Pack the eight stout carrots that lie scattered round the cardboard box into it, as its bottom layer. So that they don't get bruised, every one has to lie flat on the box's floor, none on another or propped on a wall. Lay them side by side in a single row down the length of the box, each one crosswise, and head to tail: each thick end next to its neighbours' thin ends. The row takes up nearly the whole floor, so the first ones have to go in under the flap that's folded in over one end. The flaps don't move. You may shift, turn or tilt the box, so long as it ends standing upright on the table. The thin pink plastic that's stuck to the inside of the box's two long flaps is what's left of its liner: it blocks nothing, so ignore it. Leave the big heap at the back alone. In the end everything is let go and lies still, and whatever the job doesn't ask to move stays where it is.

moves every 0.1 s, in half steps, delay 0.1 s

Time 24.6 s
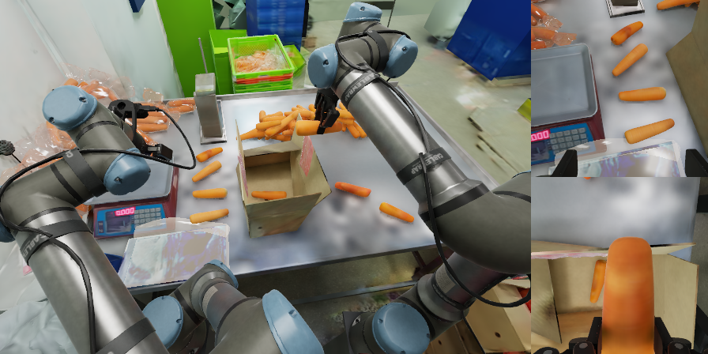C550 R540626400484598493512495401043 L420629369501588548600501497088

R411664532486486499490
R377742530480482497490
R366794508476478497490
R414700496484486499490
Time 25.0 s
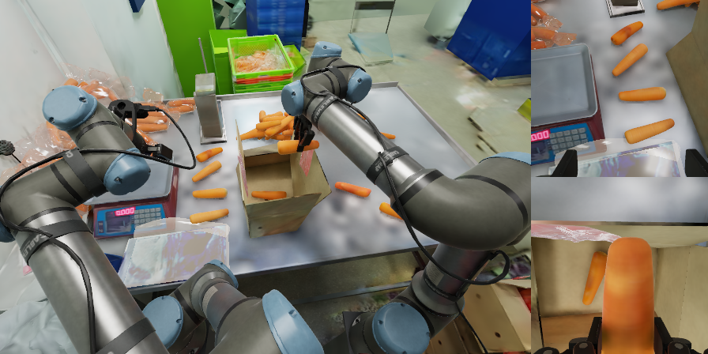C550 R523657405486598483521486403043 L420629369501588548600501497088

R425708471484484499490
R430726449482484497490
R442698451484486497490
R461664444486488497490
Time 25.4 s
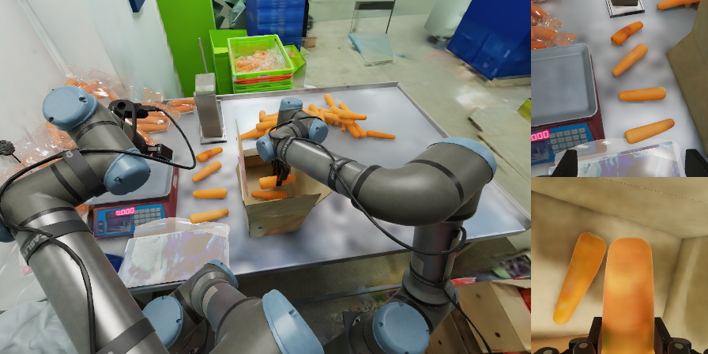C550 R508698399490595471531475408043 L420629369501588548600501497088

R471644441488490497490
R475644437488488497490
R491562472494496498490
R500518492
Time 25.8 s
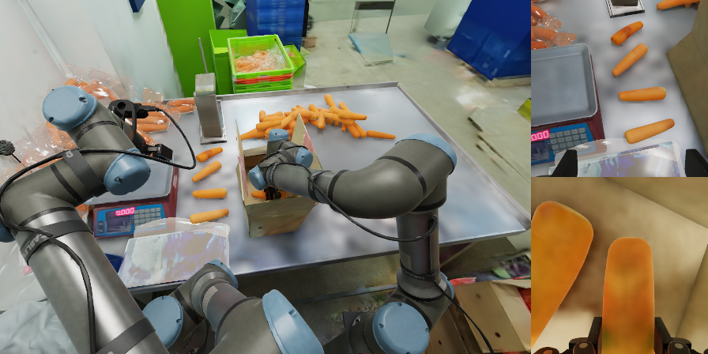C550 R503722390493593464536468412043 L420629369501588548600501497088

R500504498
R502504498
R502504498
R502504498
R502504498
hold
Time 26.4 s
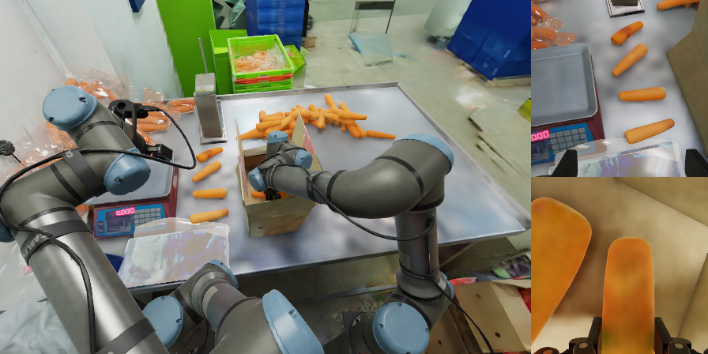C550 R503723390494593463536468412043 L420629369501588548600501497088

hold
R500512500
R500524500
R500526500
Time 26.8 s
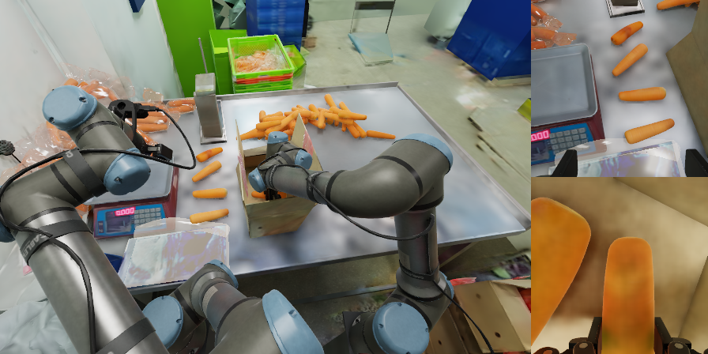C550 R503725389494593463536468412043 L420629369501588548600501497088

R500516500500500500514
R500504502500500500506
R500500502502500500506
hold
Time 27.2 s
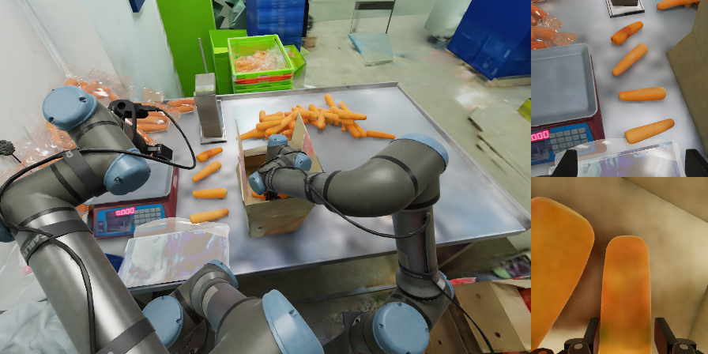C550 R503727389494593463536467412049 L420629369501588548600501497088

hold
hold
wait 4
R498482504
R496466510
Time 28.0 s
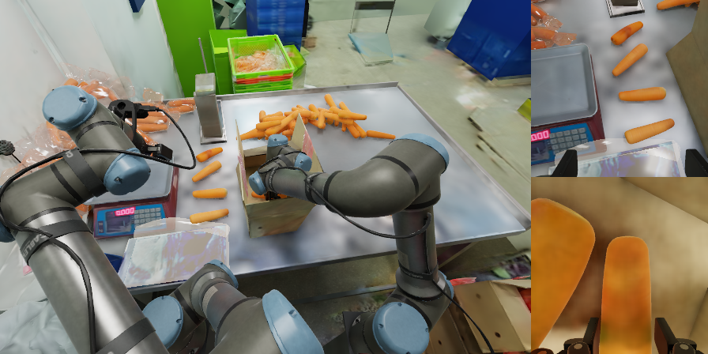C550 R503727390494593464536468412049 L420629369501588548600501497088

R493432516
R493414522
R493390520508502502500
R495384514514506503500
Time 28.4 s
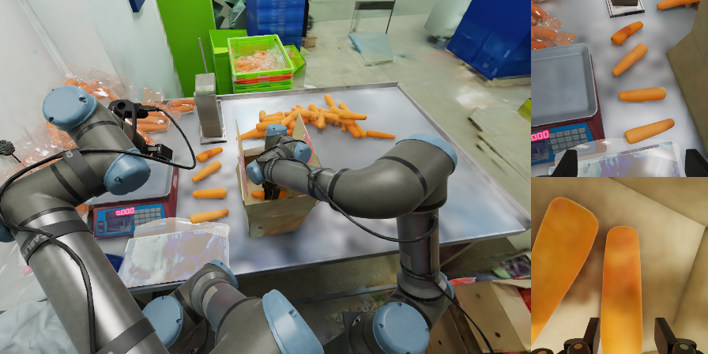C550 R502714393494593464536469412049 L420629369501588548600501497088

R498376500520508503500
R502378490520508503500
R505380476522508503500
R509384468520508503500
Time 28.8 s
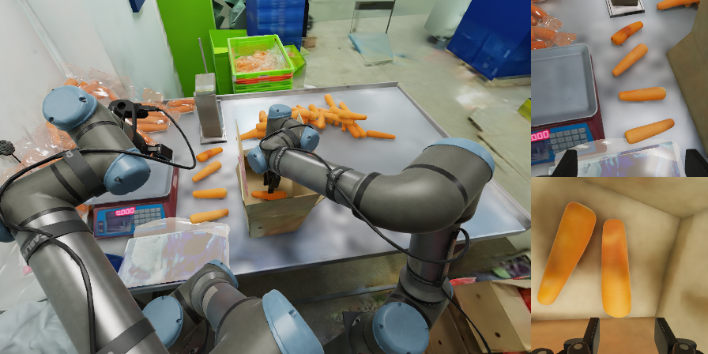C550 R501692393490597476532480407049 L420629369501588548600501497088

R512388455522508505500
R516394447520508503500
R517400435522508503500
R519406429522508503500
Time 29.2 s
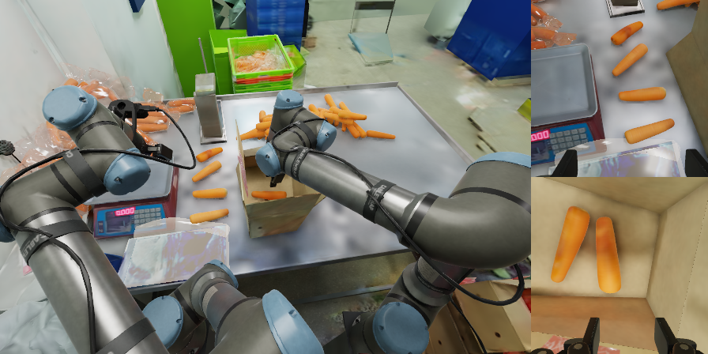C550 R503671384487599491527494404049 L420629369501588548600501497088

R522414419522506503500
R522418415522508505500
R522430415520506503500
R520438419518508503500
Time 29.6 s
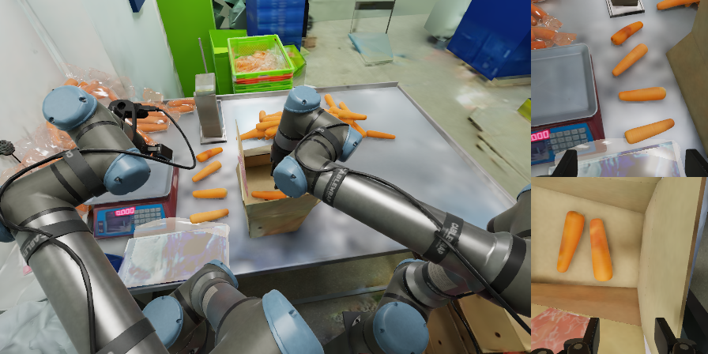C550 R507655369484599505523509403049 L420629369501588548600501497088

R515458439512504501500
R512470455510504502500
R507488480
R504496490
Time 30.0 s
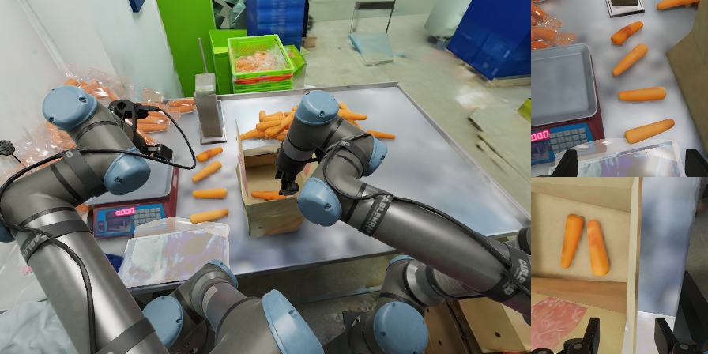C550 R510646359483598514520518404049 L420629369501588548600501497088

R500504500
R500504500
R500504500
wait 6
R500512502
R500524502
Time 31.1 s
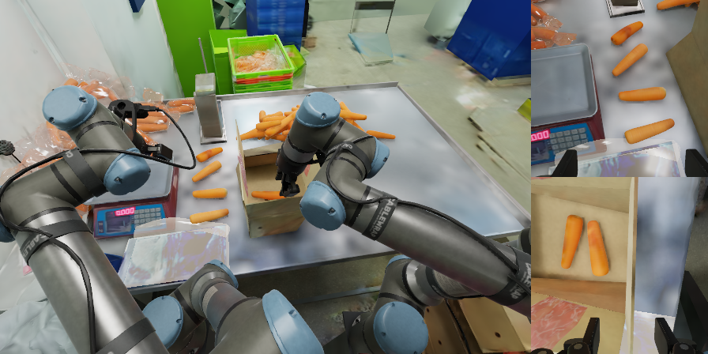C550 R510647358483598515519518404049 L420629369501588548600501497088

R500532502
R500532502
R500532504
R498530504
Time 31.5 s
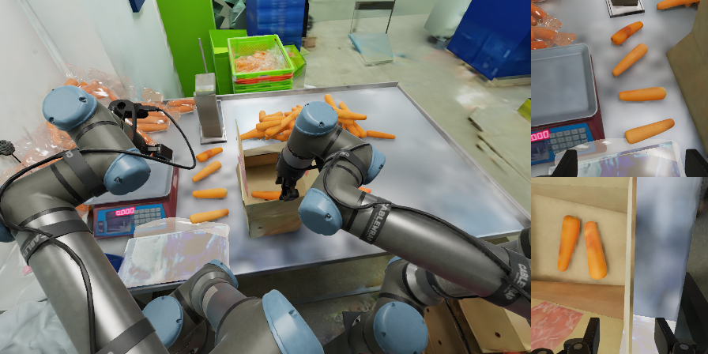C550 R510652358484598515519518404049 L420629369501588548600501497088

R498530504
R498532502
R500522502
R500520502
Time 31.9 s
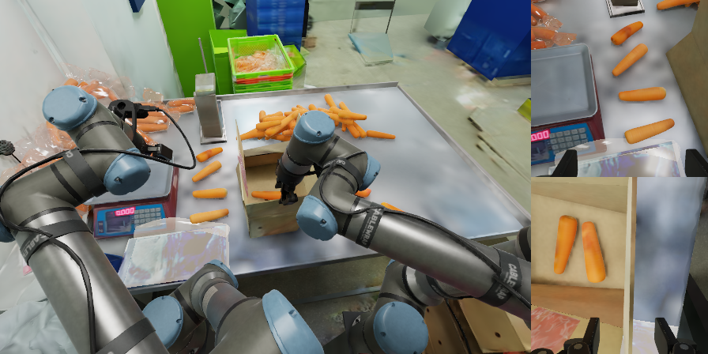C550 R510658359484598515519518404049 L420629369501588548600501497088

R500522502
R500532502
R500532504
R498532504
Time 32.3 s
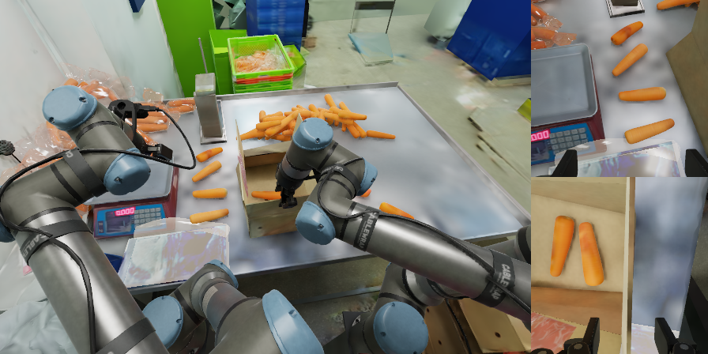C550 R510663359484598515519518404049 L420629369501588548600501497088

R498532504
R498532502
R500530502
R500520502
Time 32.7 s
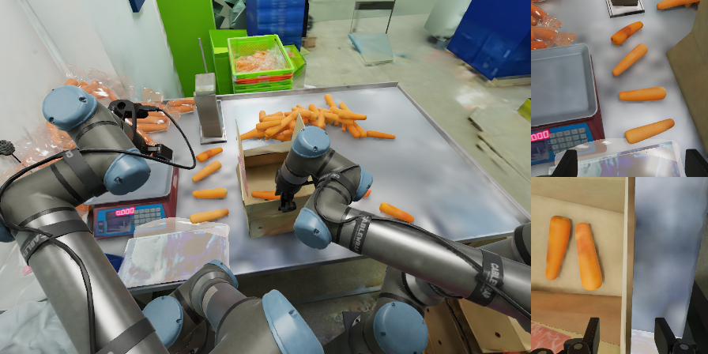C550 R510669360484598515519518404049 L420629369501588548600501497088

R500508502500498500460
R500500502500498500460
R500498502500500500460
R498498502500500500469
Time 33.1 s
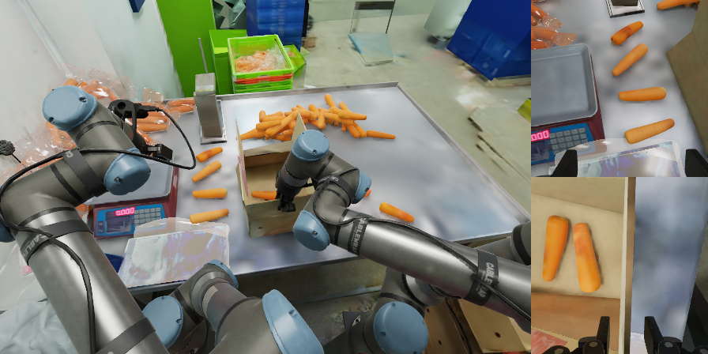C550 R510671360484598514520518404024 L420629369501588548600501497088

R498498502500500500484
R500498500500500500493
R500498500500500500495
R500500500500500500495
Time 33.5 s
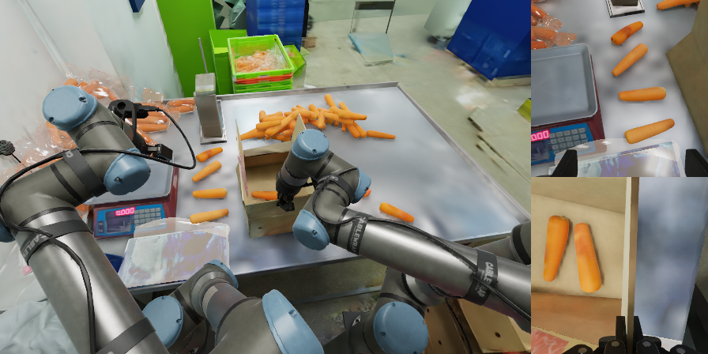C550 R510671360484598514520518404006 L420629369501588548600501497088

R500500500500500500495
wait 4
R498484508496500500495
R497470516492500498495
R493444532484500497495
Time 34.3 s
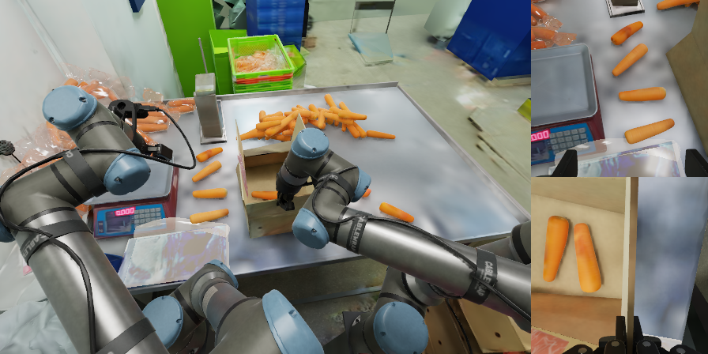C550 R510669361484598513520516403006 L420629369501588548600501497088

R492428542480500497495
R489412559474500495495
R487408567472500495495
R483408577472500493495
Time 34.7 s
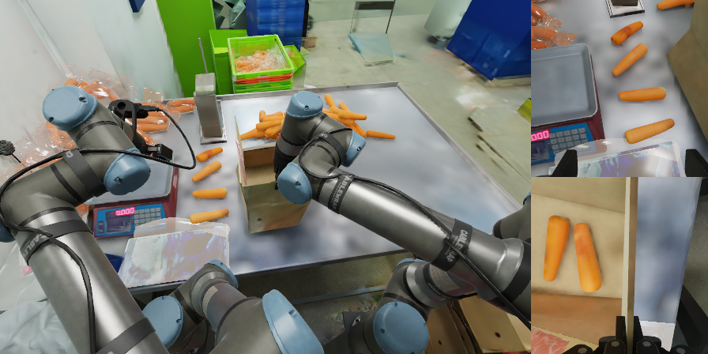C550 R508656369486599500520502402006 L420629369501588548600501497088

R486412579472500495495
R485422577474500495495
R487432573474500495495
R489452557480500495495
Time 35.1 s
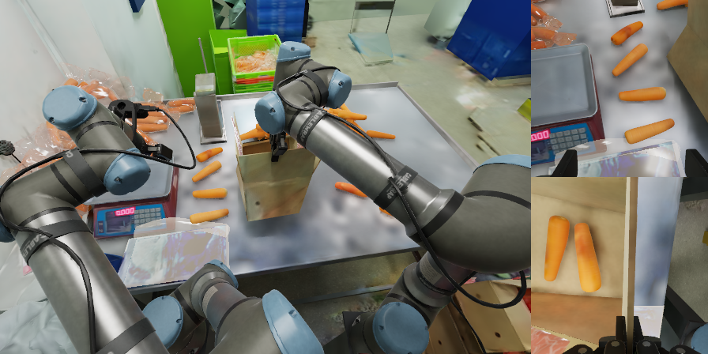C550 R505640383490598482520484403006 L420629369501588548600501497088

R492466542486500497495
R495480526492500498495
R497484520494500498495
R497488514
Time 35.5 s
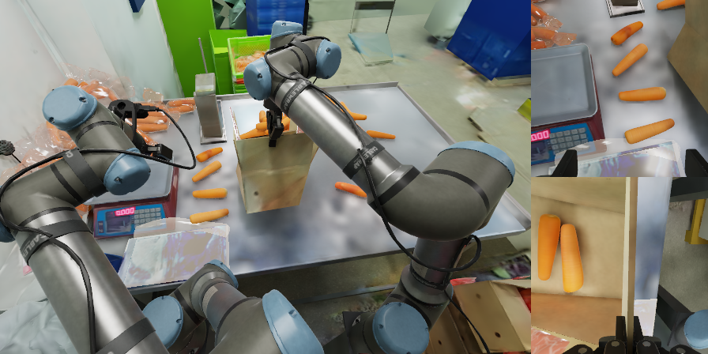C550 R504634391492596474519476405006 L420629369501588548600501497088

R499492512496500500495
R498494510
R500494508496500500495
R500496502
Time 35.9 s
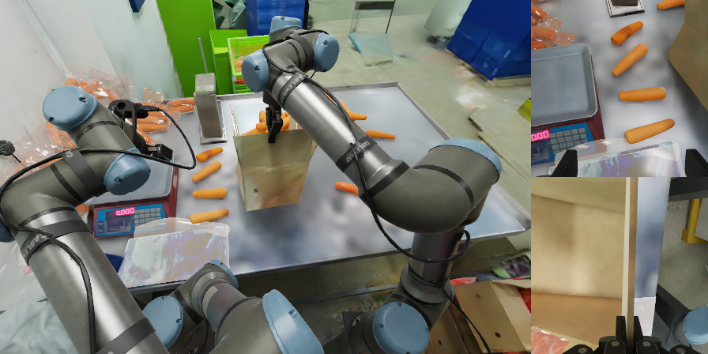C550 R503632393492596472519474405006 L420629369501588548600501497088

hold
hold
hold
R502506490502500500495
R503512480504500500495
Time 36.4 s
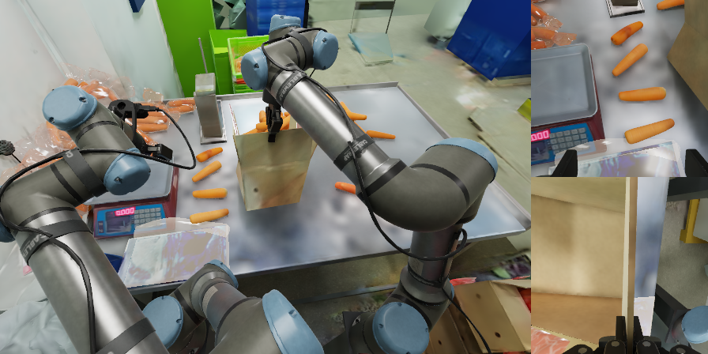C550 R503632393492595471519473406006 L420629369501588548600501497088

R505516474506500502495
R507516474508500502495
R507516472508500502495
R507516472508500500495
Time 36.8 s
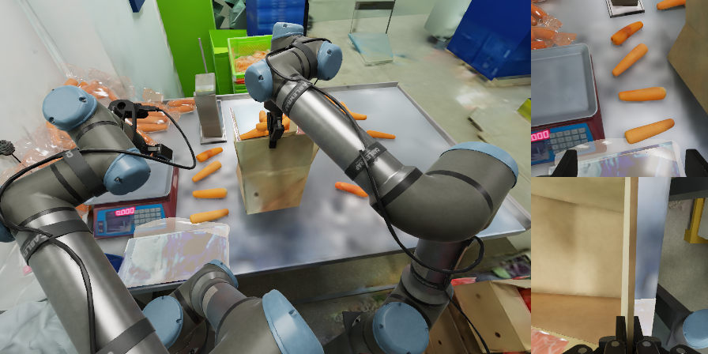C550 R504635389491596474519476405006 L420629369501588548600501497088

R505514472506500502495
R503508482
R503508482504500502495
R503512480506500502495
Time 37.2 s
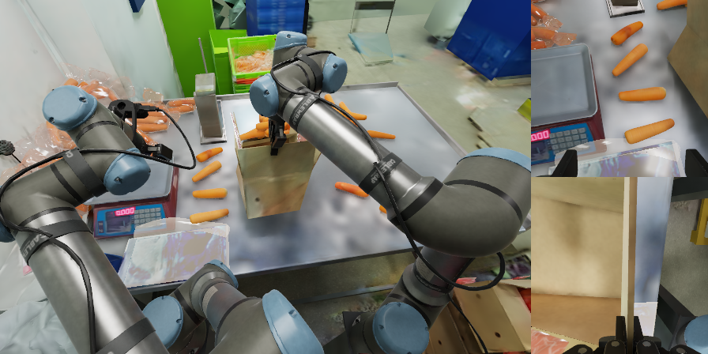C550 R505638385491597478519480404006 L420629369501588548600501497088

R505516474508500502495
R505516474508500502495
R505516474508500502495
R505516472508500502495
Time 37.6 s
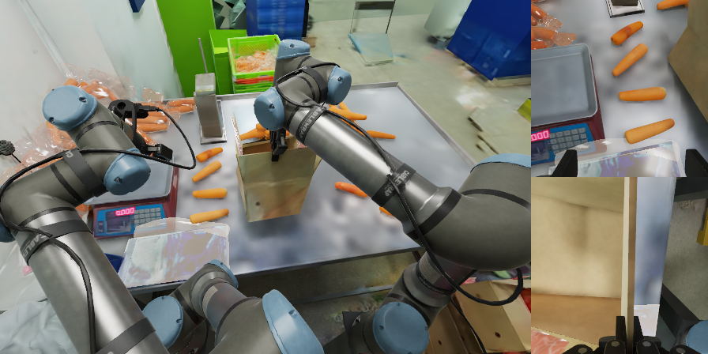C550 R506641380490598482520484403006 L420629369501588548600501497088

R505516474508500502495
R503508482
R503510484504500500495
R503514482506500500495
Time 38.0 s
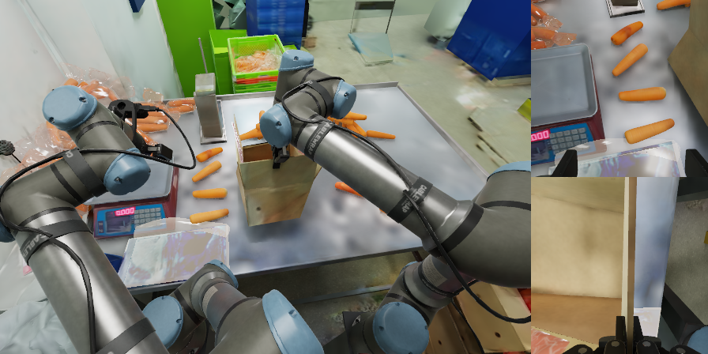C550 R507644376489598486520488403006 L420629369501588548600501497088

R505520476508500502495
R505520476508498502495
R505520478506500502495
R503520478508500502495
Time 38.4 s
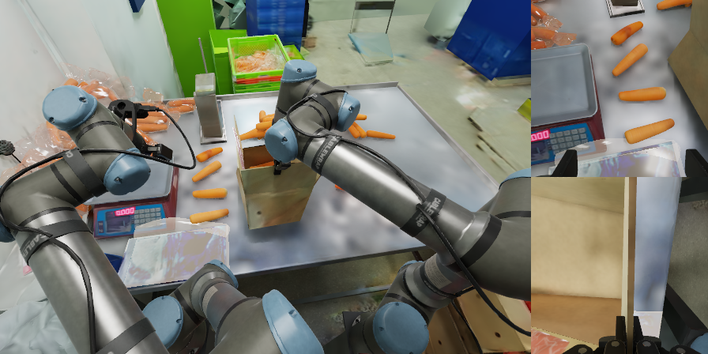C550 R507647372489599490520492402006 L420629369501588548600501497088

R505520478508500502495
R503512484
R501514486504500502495
R501518486506500502495
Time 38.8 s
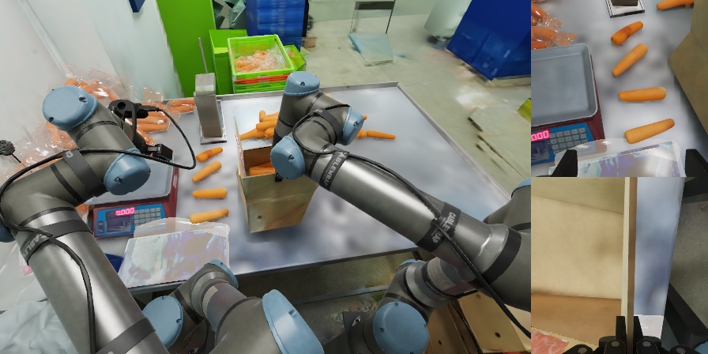C550 R508651369488599494520496402006 L420629369501588548600501497088

R503526484508500502495
R503526484510500502495
R503526484510500502495
R503526484510500502495
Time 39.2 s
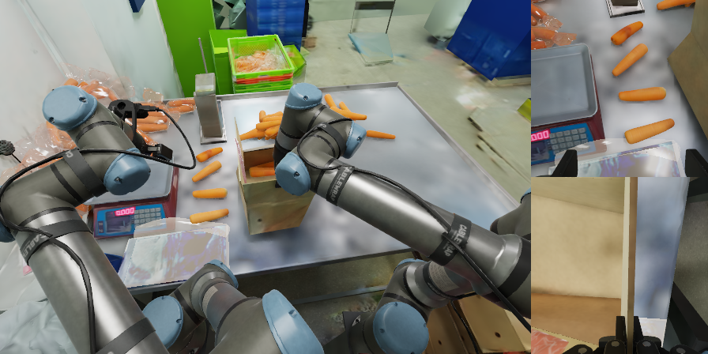C550 R509655366487599498520501402006 L420629369501588548600501497088

R503526484508500502495
R503528486508500502495
R504530490508500502495
R504530492510500502495
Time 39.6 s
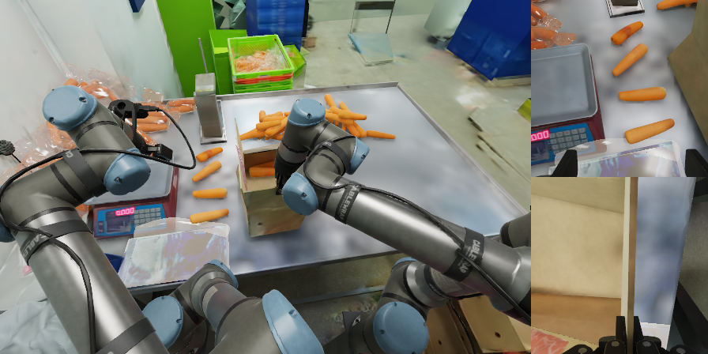C550 R509660363486599504520506402006 L420629369501588548600501497088

R502530492510500502495
R502530490510500502495
R502530492510500502495
R502530492510500504495
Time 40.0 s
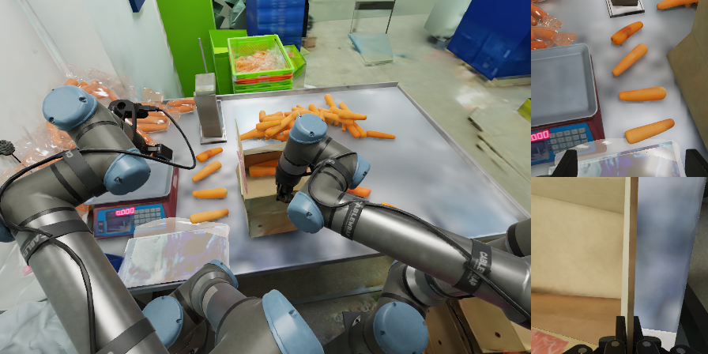C550 R510666361485598509520512403006 L420629369501588548600501497088

R502518496506500502495
R502514496
R500510496504500500495
R500510496504500502530
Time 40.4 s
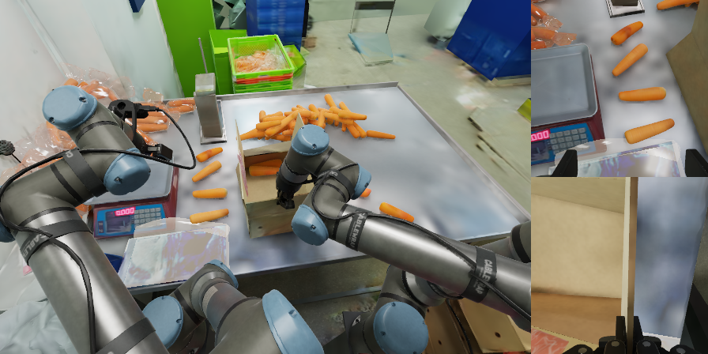C550 R510670360484598513520516403006 L420629369501588548600501497088

R500502500504500502530
R500500500500500500529
R502500500500500500517
hold
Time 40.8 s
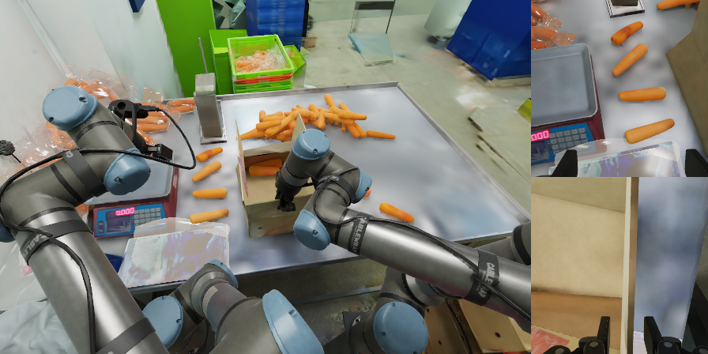C550 R510670360483598514520518404033 L420629369501588548600501497088

hold
hold
hold
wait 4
R500470494500500500533
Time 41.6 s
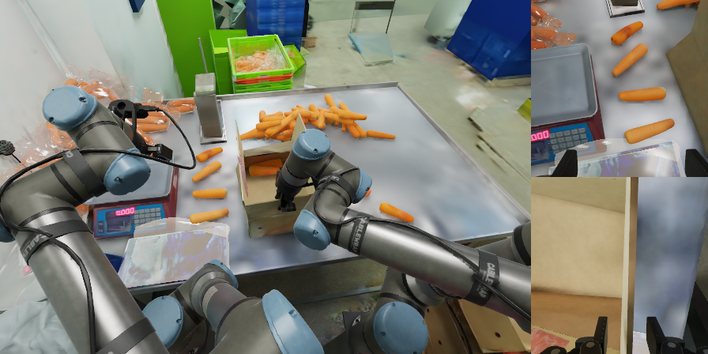C550 R510670360483597514520518404036 L420629369501588548600501497088

R501440488500500500533
R499416484500500500532
R499418484500500500519
R530424505498504500506
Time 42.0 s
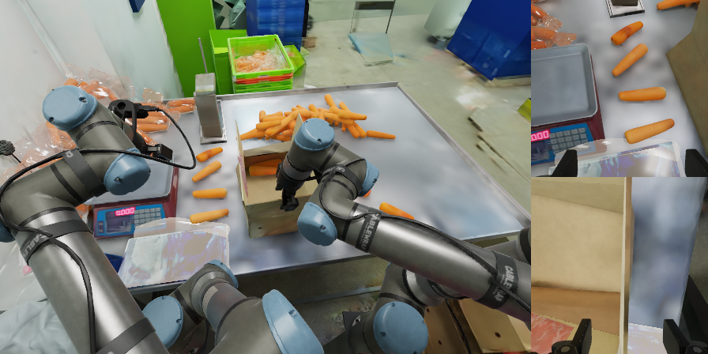C550 R510660358483598514520517404065 L420629369501588548600501497088

R561428523498508500500
R582432538496512498500
R580432538498512498500
R580434540496512500500
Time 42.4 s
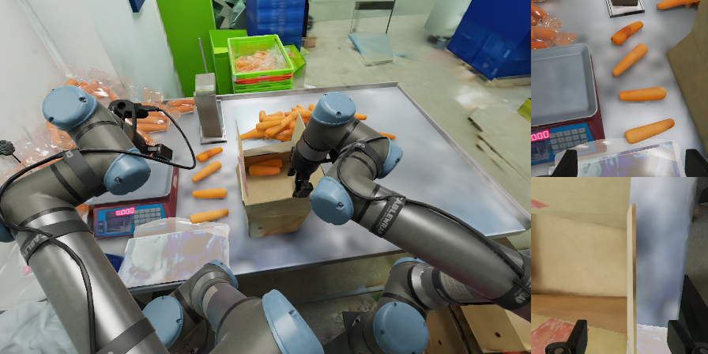C550 R521647362485598513515516402068 L420629369501588548600501497088

R582436538496512500500
R582434538496512500500
R582434538498512498500
R582434540498510498500
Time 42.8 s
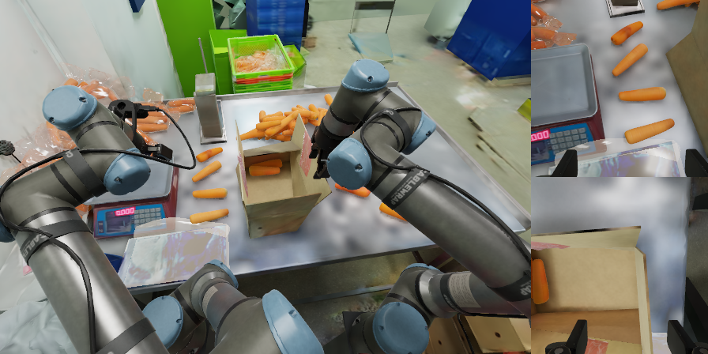C550 R536635369486598512507514401068 L420629369501588548600501497088

R580434540496510498500
R549460526496506500500
R520484509
hold
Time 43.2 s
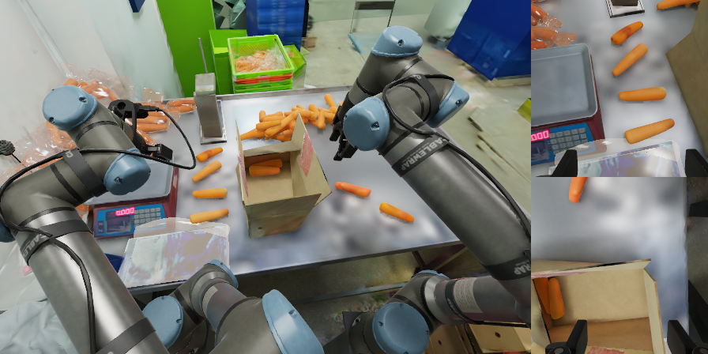C550 R548625375487599511502512401068 L420629369501588548600501497088

hold
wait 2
R501512514500502500500
R506546550500508498500
R518596597496516498500
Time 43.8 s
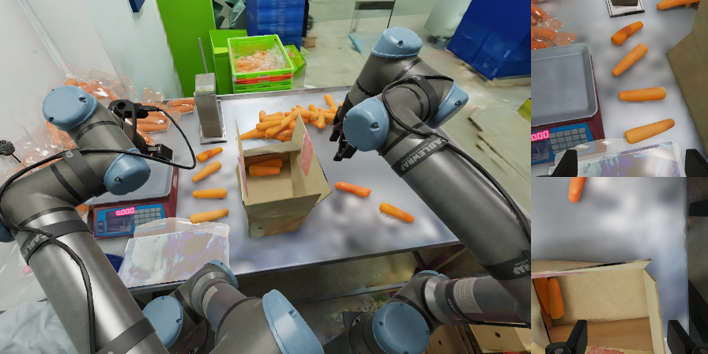C550 R549627376487599511501512401068 L420629369501588548600501497088

R542650638494522496500
R575696657492528496500
R611734655490532496500
R582658594494522498500
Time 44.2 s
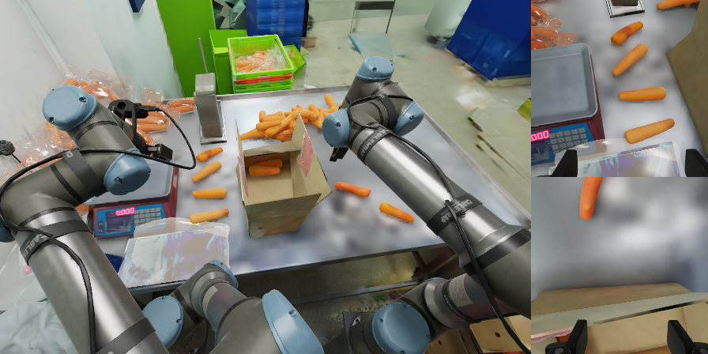C550 R558655401491599509487508401068 L420629369501588548600501497088

R597666574492520498500
R621690563492522498500
R608668553492520498500
R603652527494518498500
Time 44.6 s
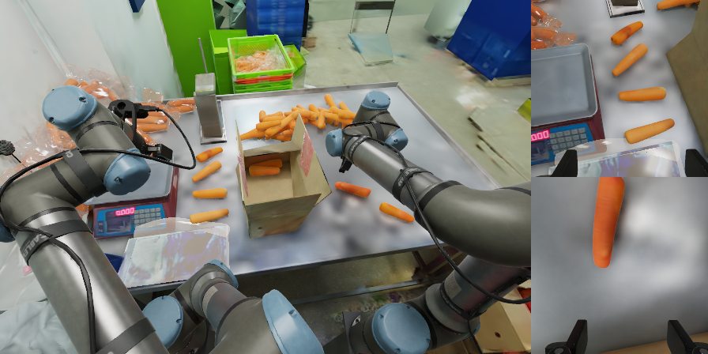C550 R578689416493600505472503404068 L420629369501588548600501497088

R605650513494518500500
R626674506494522500500
R578608497496514500500
R534548496
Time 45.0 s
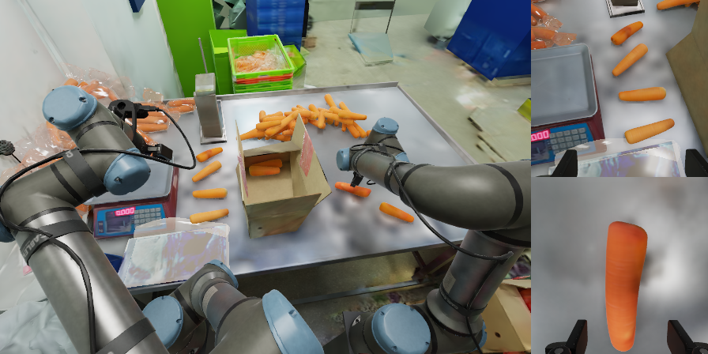C550 R597716419494600503461500408068 L420629369501588548600501497088

R508514500
hold
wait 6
R498510500
R496522500500502500500
